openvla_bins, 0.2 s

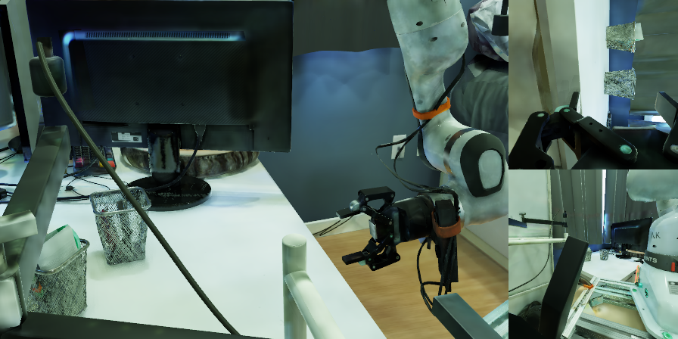R 151 121 985, -96 24 -16, -17 -92 -35, 88. Camera 514, 0 -93 -36

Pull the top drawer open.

129 146 131 130 126 127 254
